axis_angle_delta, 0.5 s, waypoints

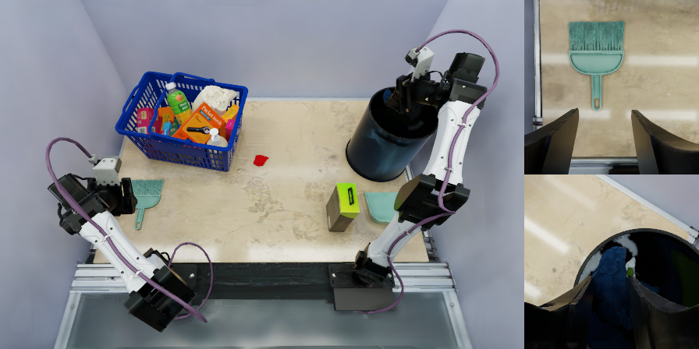R 448 -385 336, 73 44 -53, 54 -84 6, 37. L 187 406 192, 71 1 -71, 1 -100 0, 55. Camera -163 9 978, 48 -1 -88, 0 -100 1

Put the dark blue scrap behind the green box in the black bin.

right position: 0.1 -2.9 -2.8; rotation: 0.47 0.80 0.37 3.5; gripper: 3.2
left position: 0.0 0.0 0.1; rotation: 0.49 -0.87 0.03 0.2; gripper: 5.5
